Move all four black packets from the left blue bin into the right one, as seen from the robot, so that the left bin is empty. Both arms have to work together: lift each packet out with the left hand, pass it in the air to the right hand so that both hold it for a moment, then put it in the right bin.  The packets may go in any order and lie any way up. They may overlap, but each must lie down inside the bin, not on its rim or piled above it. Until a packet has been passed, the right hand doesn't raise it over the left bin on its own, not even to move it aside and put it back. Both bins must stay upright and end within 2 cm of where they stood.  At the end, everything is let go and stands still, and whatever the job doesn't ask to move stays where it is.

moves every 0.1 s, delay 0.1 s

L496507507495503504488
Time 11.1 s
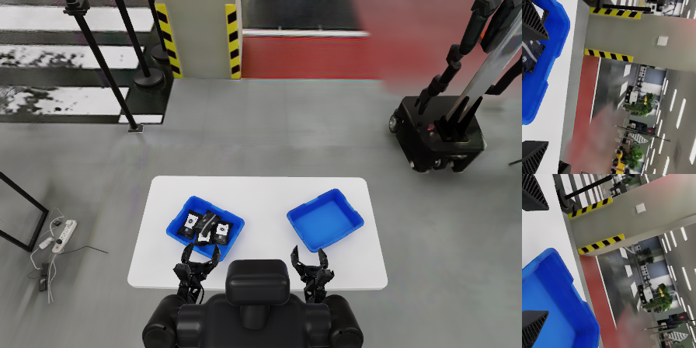C555 R548810379497513599596529499103e551771237 L443798379518512598597480485104e433770235

L492514514490505508488
L488510519490506510490e451509522
L489510520489506510495e444507528
L490511520489508511500
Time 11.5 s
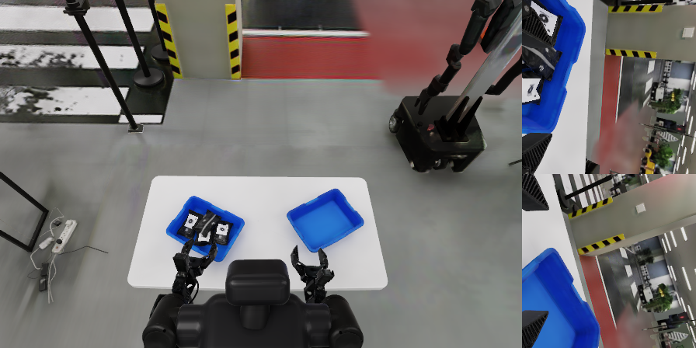C555 R548810379497513599596529499103e551771237 L440807385523533592597488480092e421773243

L490510520489508510500
L489510521489507510500
L489509522490506510500
L489510522490507510500
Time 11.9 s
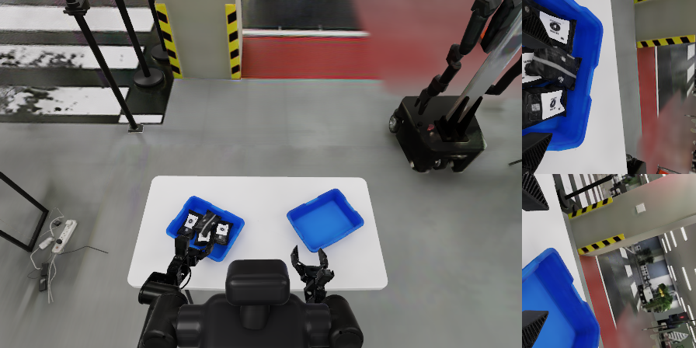C555 R548810379497513599596529499103e551771237 L435814391526553581596498471092e407776259

L490512522489507510500
L489512522489507510500
L491512522489507509500
L491513522488507510500
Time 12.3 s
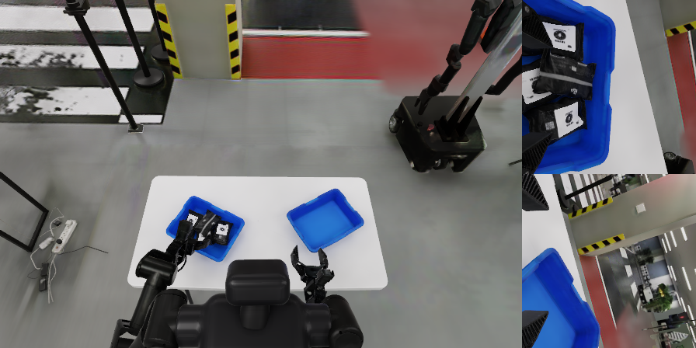C555 R548810379497513599596529499103e551771237 L431821398525570567592505461092e398776278

L493512521489506509500
L495505515494504506500
L497506511495504505500
L498511509494504505500
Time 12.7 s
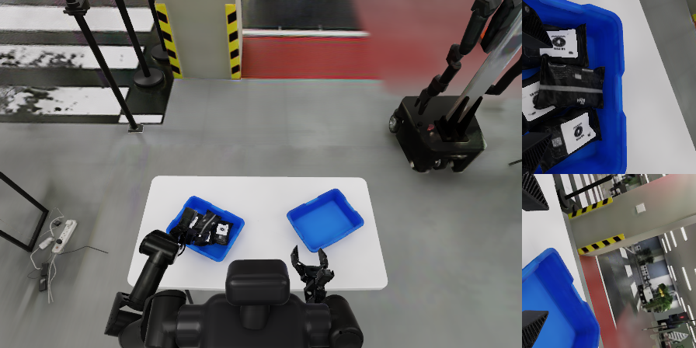C555 R548810379497513599596529499103e551771237 L429826404522580556588508454092e394773295

L498509510494503505500
L498507507495502504500
L499504507498502503500e495491515
L500505505e495493510
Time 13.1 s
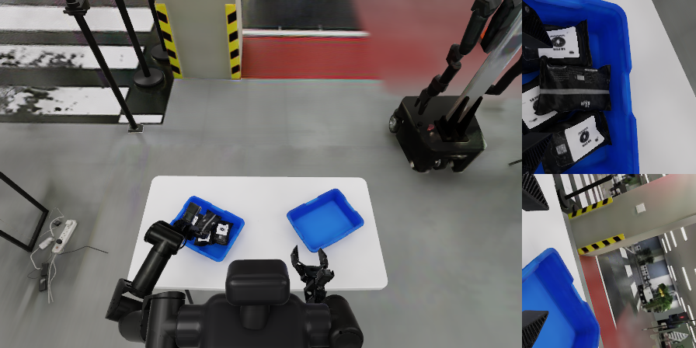C555 R548810379497513599596529499103e551771237 L429829407519585549586509450092e393770303

L499506504499500501500
L501507503498500501500
L502506504
L501503503
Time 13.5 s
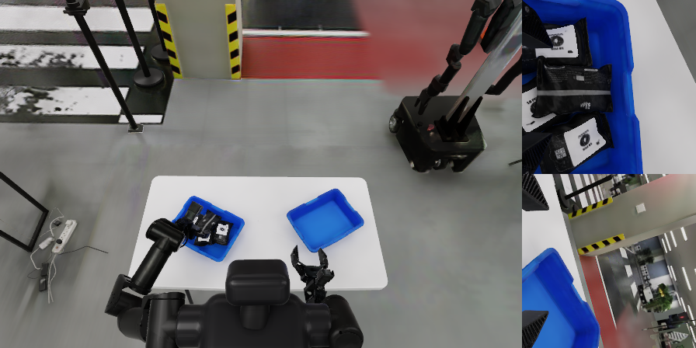C555 R548810379497513599596529499103e551771237 L429832408518586548586510450092e393769306

hold
Le497496503
Le497496503
L498499501
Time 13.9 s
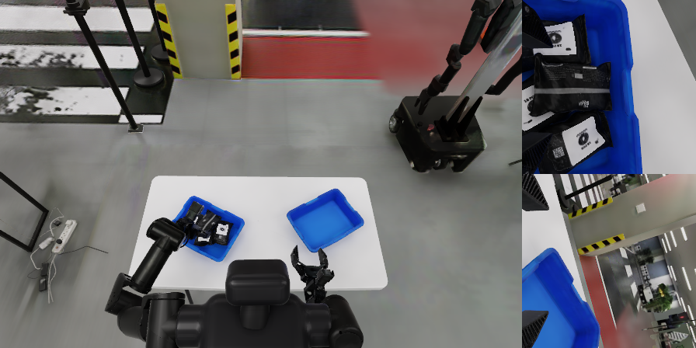C555 R548810379497513599596529499103e551771237 L429832408518586548586510450092e392768307

hold
hold
hold
hold
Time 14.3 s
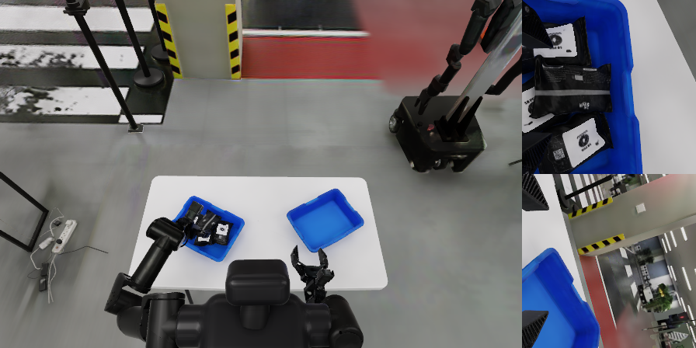C555 R548810379497513599596529499103e551771237 L429832408518586548586510450092e392768307

hold
hold
L502509505500501501500
L504517511
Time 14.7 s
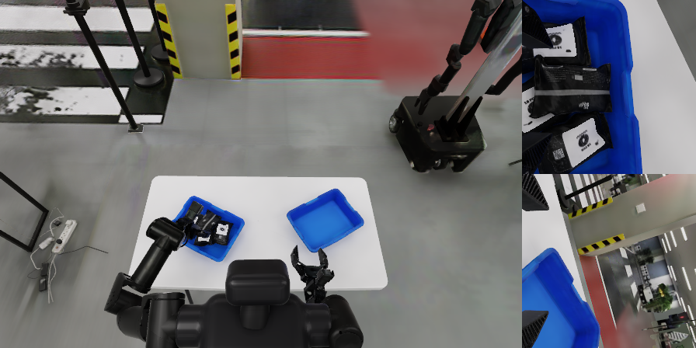C555 R548810379497513599596529499103e551771237 L429833410518586548585511449092e393768308

L506523511
L506521511
L504516507
L503512506
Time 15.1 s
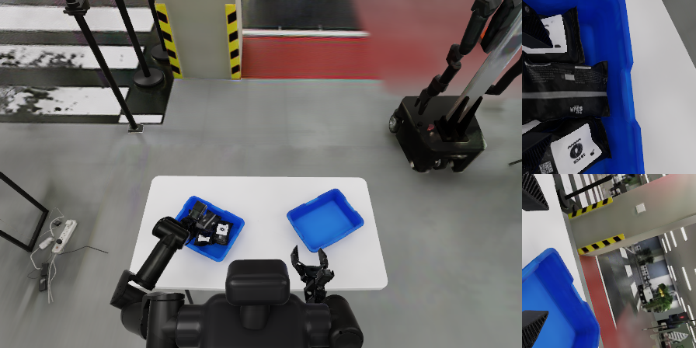C555 R548810379497513599596529499103e551771237 L431841414518586548585511449092e396769311

L503512506
L504511505
L503509503
L502507503
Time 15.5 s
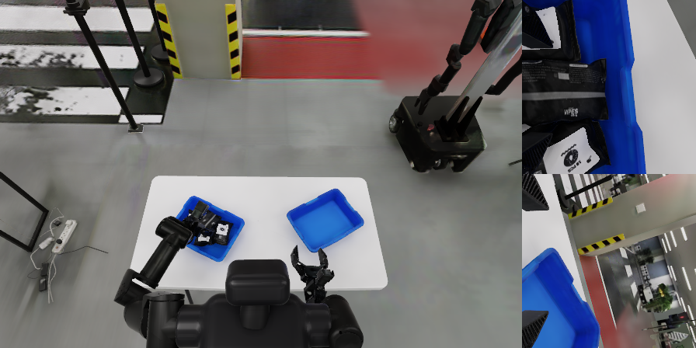C555 R548810379497513599596529499103e551771237 L432845416518586548585511449092e398770313

L502507503
L503506503
L503506503
L502505502
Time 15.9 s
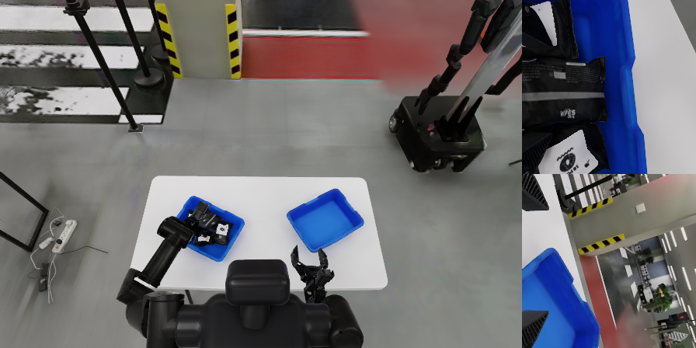C555 R548810379497513599596529499103e551771237 L432847418518586548585511449092e399770314

L501503501
hold
hold
hold
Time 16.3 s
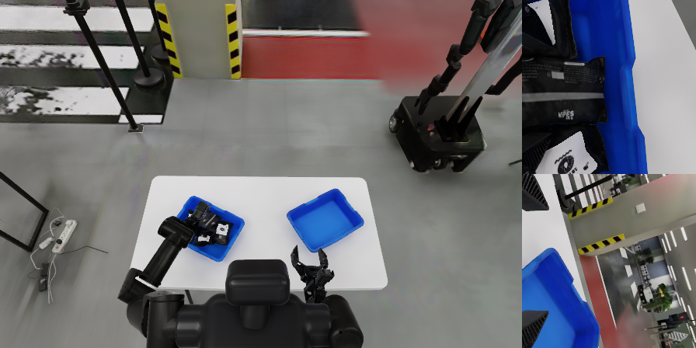C555 R548810379497513599596529499103e551771237 L432848418518586548585511449092e400770314

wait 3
L501500500500500500460
L501500500500500500460
Re522500502 L501501499499500500460
Re529500502 L499502498499500500460
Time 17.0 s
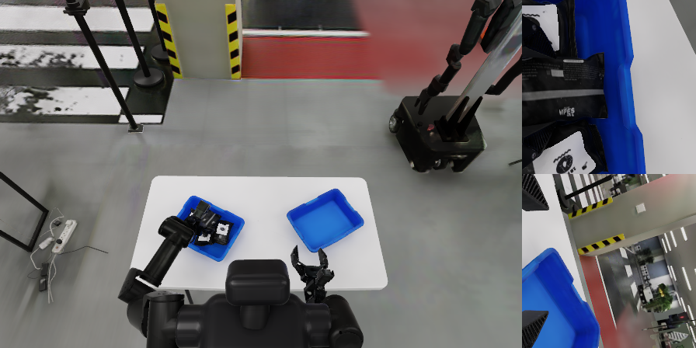C555 R549810379498513599596529498103e552771237 L433848418518586548585511449069e400770315

R497500500 L499502498499500500460
L499502498499500500460
R497502505499494496500 L499494498
R492503510497487492500 L500486498
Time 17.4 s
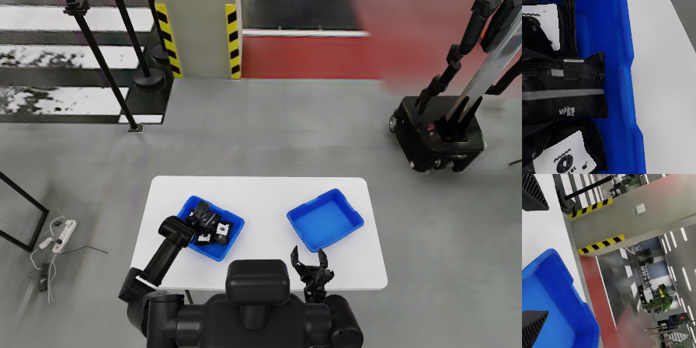C555 R547811380493514599596527503103e561771238 L433848417518587547585510449069e399770315

R492501514497485490500e555500519 L500476502
R492499514499485490500e556498523 L501470505
R489501513498484490500 L505469505503502500490
R489503513497485490500 L509470503503504500490
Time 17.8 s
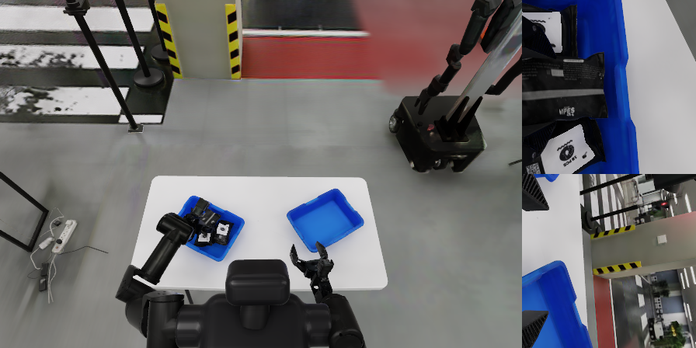C555 R543813384473521594596514524103e576771245 L434839416518587546585510448069e397768315

R491500514498485490500 L515474501502508499490
R491500514498485490500 L519476502502511499490
R492500514498485490500 L520481500502511500490
R491499514499485490500 L522482499503511500490
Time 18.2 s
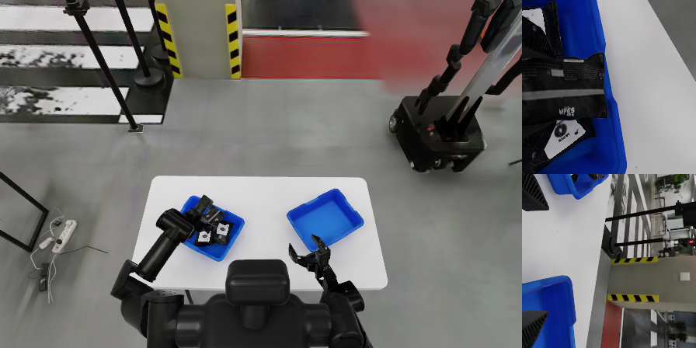C555 R538814389456530585589502545103e588771256 L441831415526586544577509437069e395765317

R491501514499485490500 L524485499502512500490
R491503514498485489500 L524486499502512500490
R492502514498486489500 L524487499503512500490
R492501514498485489500 L525489498502512500490
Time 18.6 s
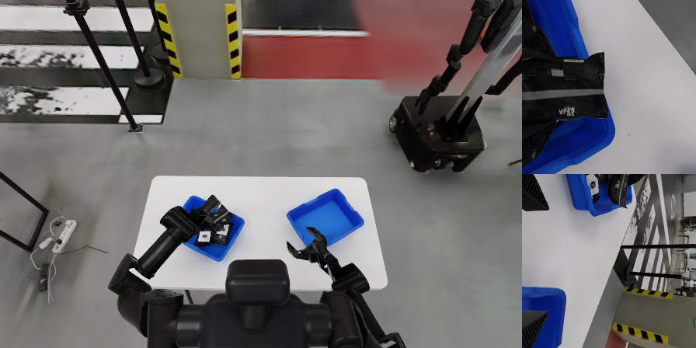C555 R534815394443540572576493564103e596769269 L451827413533585541565510425069e393762320

R493503514498485489500 L525491497502511500490
R494502516498485489500 L525491498502511499490
R493503515498485489500 L526493497502512499490
R494502516499486489500 L525494498502512500490
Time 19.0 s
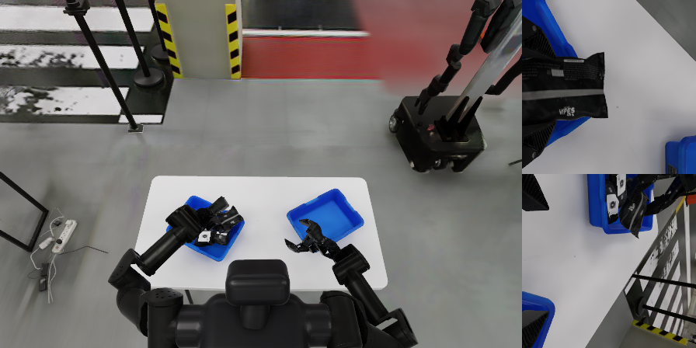C555 R529817399435551555558486581103e600768285 L462824411541584535552511415069e393760323

R494504514498486489500 L524495497502511500490
R495504514498486489500 L525494498502511499490
R496503515499486489500 L526494497502512499490
R496504515499486489500 L526494498502511500490
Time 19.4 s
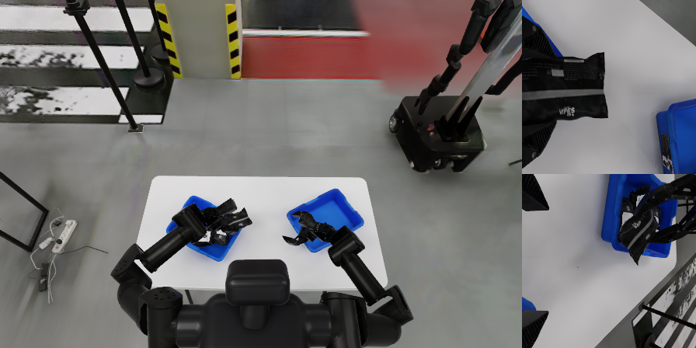C555 R524818403432563538536483592103e600765301 L473823409547583529537511408069e395758326

R495504514498486490500 L527494498502511500490
R494504514498485490500 L527494498502512499490
R494504514499486489500 L526495499502511499490
R494504512499486489500 L526496500502511500490
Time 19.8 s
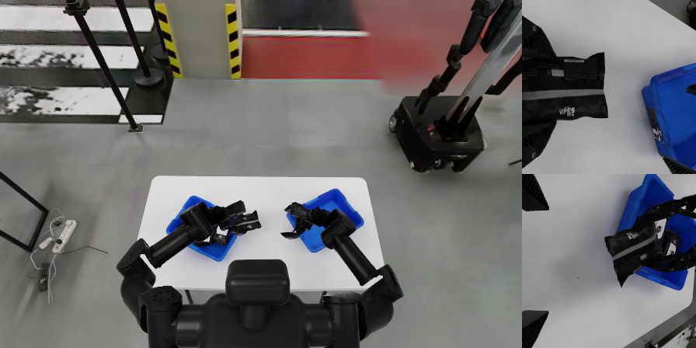C555 R519820407435574520511484598103e594763316 L483822407552582522521513403069e399757331

R493505509499486490500 L526495501501510500490
R494505509499487490500 L524495502501508500490
R500504506500492494500 L515496503502504500490
R498504505501498497500 L511497503
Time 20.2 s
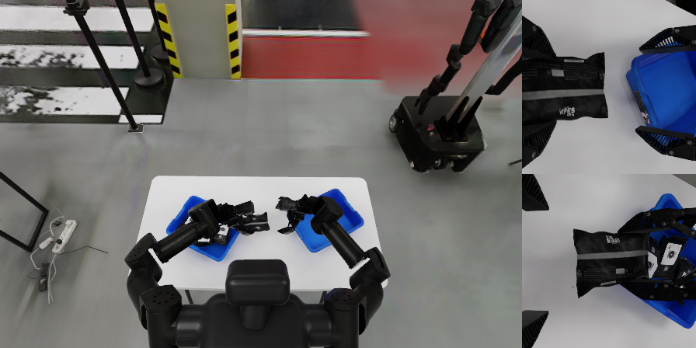C555 R513820409441581506490486599103e587760328 L493822406554582517510513401069e403757335

R498507502 L510497504
R494506500500500499500 L512497503
R499505502 L508497504
R501506502 L507497503
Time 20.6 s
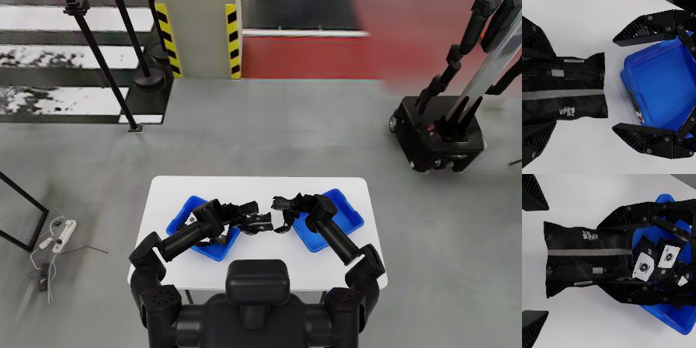C555 R509821409442582505489487599103e584760330 L496822406554582517510513401069e406757336

R502506502 L506497504
R502506502 L506497503
R502505502 L506497504
R502505502 L506497504
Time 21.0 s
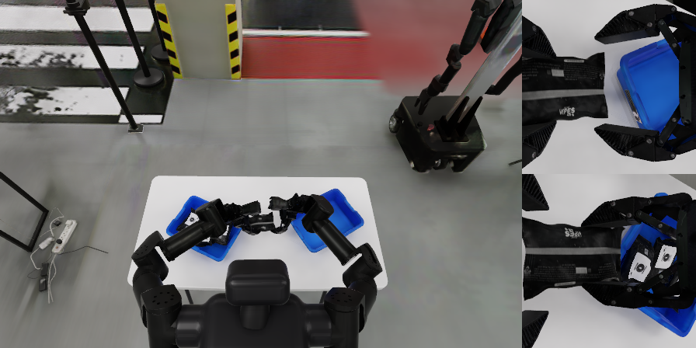C555 R506822409442582504489487599103e583761331 L499822407554582517510513401069e408757337

R504505502 L504497503
R507504502 L502497503
R509504502 L501497503
R509504502 L500497503
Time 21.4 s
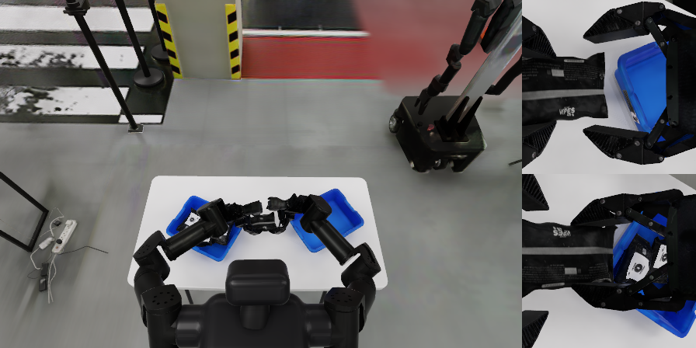C555 R505822409442582504489487599103e582761331 L500822407554582517510513401069e408757337

R509504502 L500497503
R509504502 L500497503
R506503501 L500497502
R503502500 L500498501
R502501500
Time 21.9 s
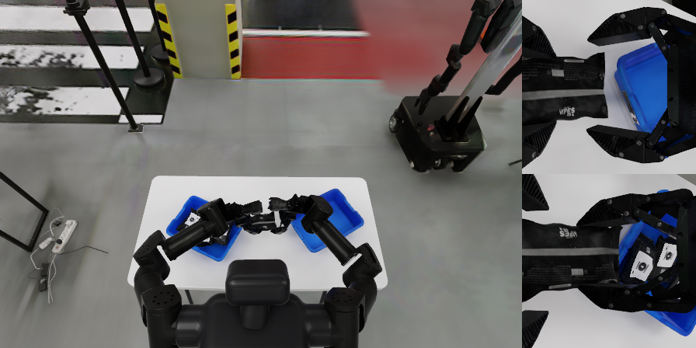C555 R507823409443582506490486599103e583761330 L500821407554582517510514402069e408757337

hold
hold
hold
hold
R501500498500499500460
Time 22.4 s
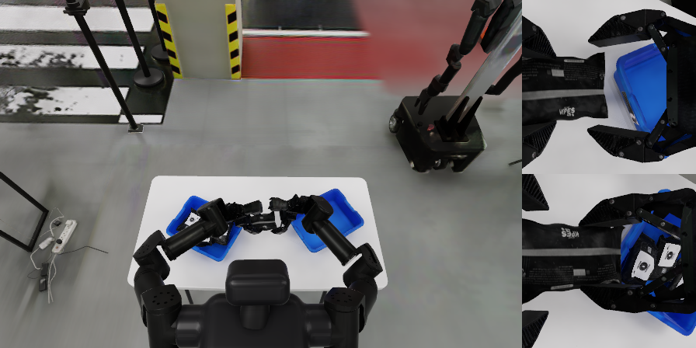C555 R507823409443582506490486599103e583761330 L500821407554582518510514402069e408757337

R501501495500499500460
R500501496500500500460
R500501498500500500460
R500501499500500500460
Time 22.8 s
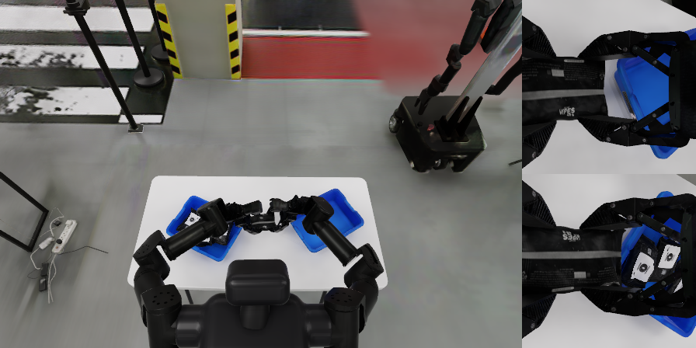C555 R507823408443582506490486598072e584761330 L499821407554582518510514402069e408757337

R500501499500500500460
R500501498500500500460
R500501498
R499501499 L501500500500500500526
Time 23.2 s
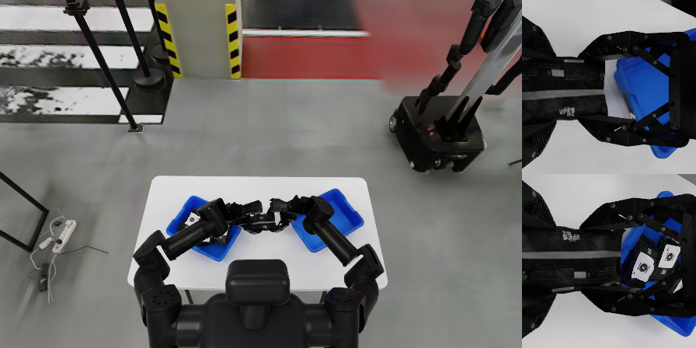C555 R507823408443582506490485598072e584761330 L500821407554582518510514402069e408757337

R499501499 L501500500500500500526
L500500500499500500523
L500501500499500500510
R513500504500501499490 L492496498
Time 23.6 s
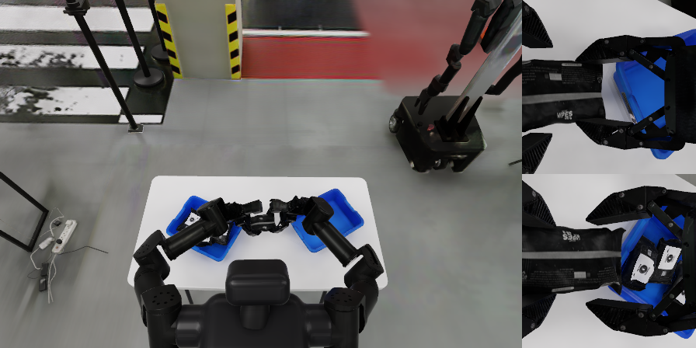C555 R507824408443582506490486598072e585761329 L500821408554582518511514402094e407757337

R526500506499502499490 L484490496
R535500509499508498490 L476491496499496500500
R536499510499513497490 L475494495499493500500
R534499508499514497490 L475499493498489500500
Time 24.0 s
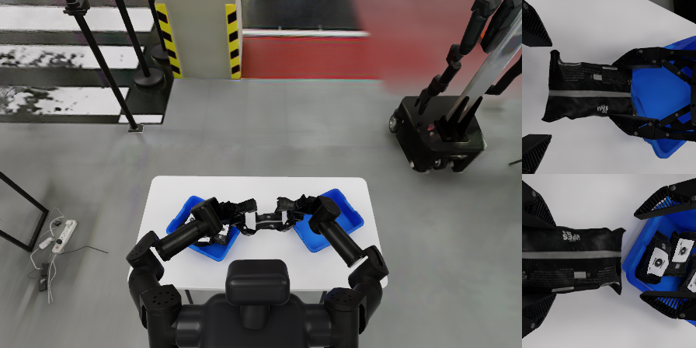C555 R519824410447584510500488599072e589760327 L491817407553582520516514402094e403756334

R533499508499514497490 L476501493497486499500
R533499507499514498490 L477503493497486499500
R533499508499514498490 L476504494497486500500
R535500508499514497490 L476505493496485500500
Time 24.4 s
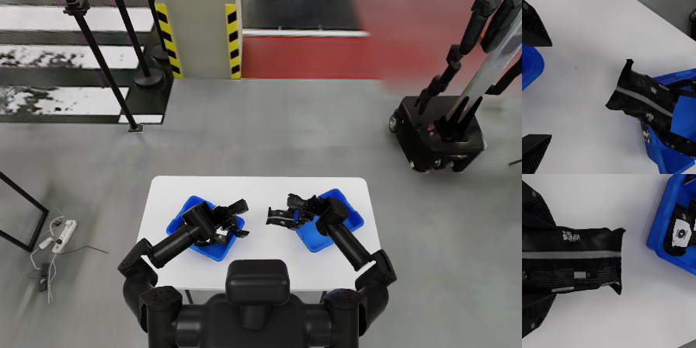C555 R534825414453586519520490597072e593759323 L481818405548583528536510407094e398759328

R534499508499514497490 L477505493496485499500
R534499508499514497490 L477505494497486499500
R534498508499514497490 L477505494497486499500
R534499508499514497490 L478505493497485499500
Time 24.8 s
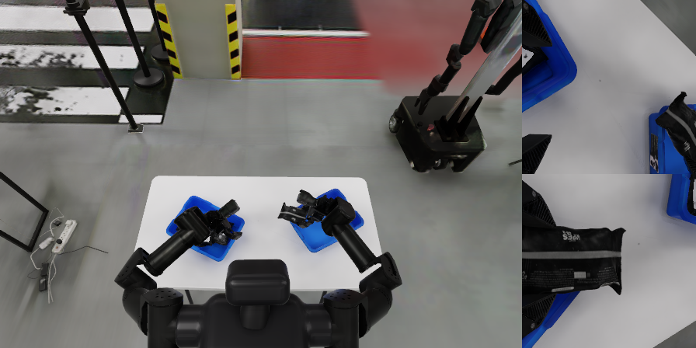C555 R548825417462589526539490591072e596758321 L470819403542584535556507417094e398764321

R534499508500514497490 L478506493497485499500
R534499508499514497490 L479506493496485499500
R534499507499514497490 L478506493496485499500
R535498509499514497490 L479505494497486498500
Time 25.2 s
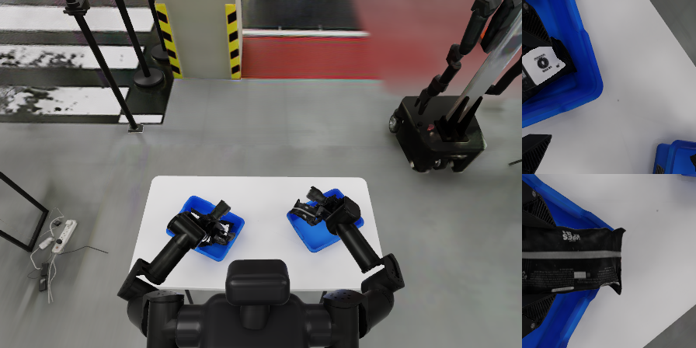C555 R562825420473591531557489582072e597758321 L460821402533586540573504432094e400770315

R535498509499514497490 L478507494497485498500
R536500510500514497490 L478508494497485499500
R534502510500514497490 L474509495497485500500
R534507509499515497490 L473511495496485500500
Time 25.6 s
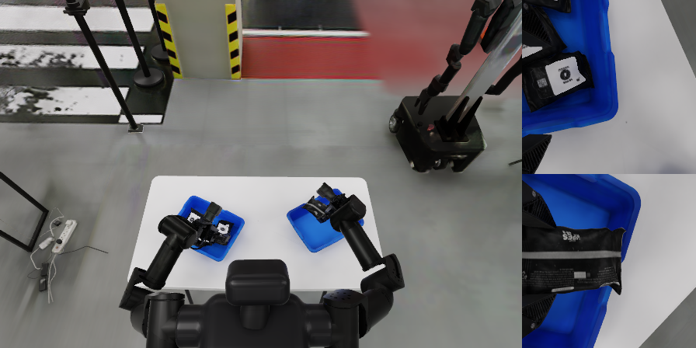C555 R577827422484593534571487569072e596758322 L451823400525586544586501449094e401773310

R531510510499514497490 L475512494496485499500
R530515509499514497490 L477513494496484499500
R528518509499514497490 L479514493496485499500
R525521507499511498490 L480515494497485499500
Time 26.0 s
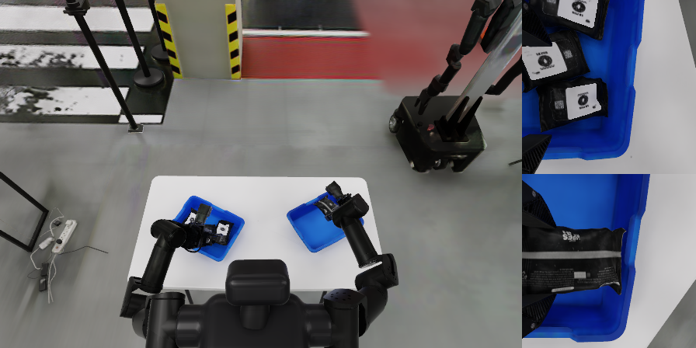C555 R589833426495594534583485553072e592759325 L441828398515588544595499469094e403776306

R521519507499506499490 L482514494497487499500
R515513505500503500490 L490511494497491498500e497501493
R510511505 L491509497498493499500e492497495
R508512504 L488511496498493501500
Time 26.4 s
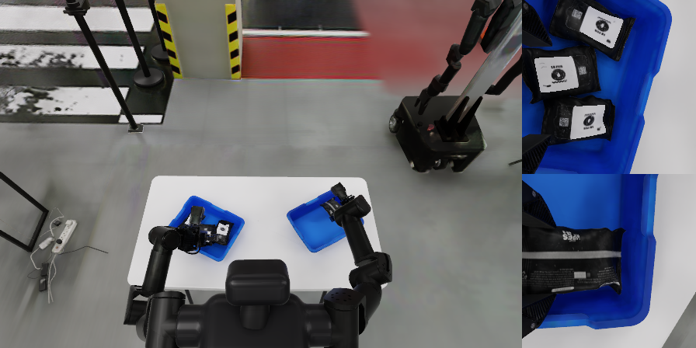C555 R596841427498594534586484549072e588759328 L435831397509589544599497484094e404778303

R507511503 L492509495498494500500
R506508503 L495507496498495499500e491496497
R503504503 L497504498499497499500e485492499
R501503502 L495506496
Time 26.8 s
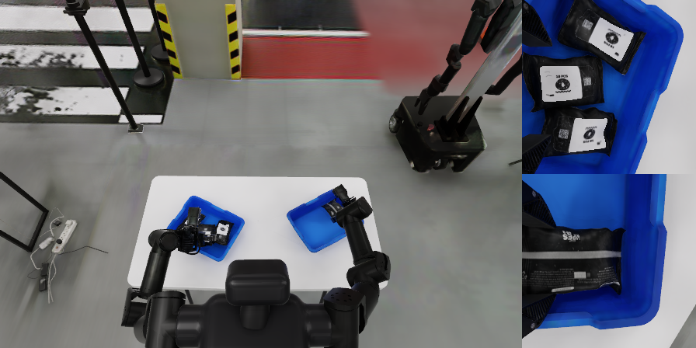C555 R598845428498594534586485549072e587759330 L432833397506590544600497492094e402777301

R500504503 L497506496
R500506502 L496506497e485491499
R501506502 L496505498499499500500e482489500
R501506502 L494506496
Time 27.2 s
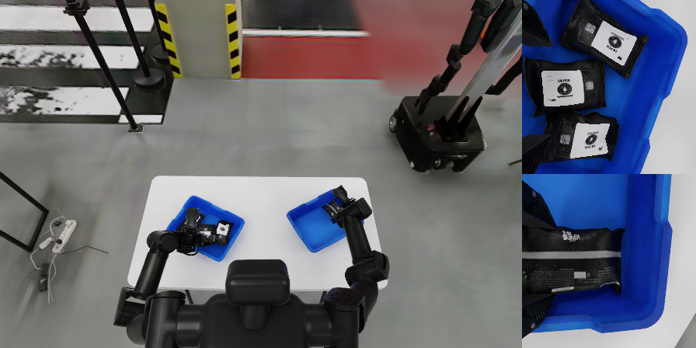C555 R598848428498594534586484549072e585759330 L430835396506590543600497493094e398774301

R501503503 L497504497
R500500502 L499503498
R500498503 L500502499e495496501
R500498502 L500502499e495496501
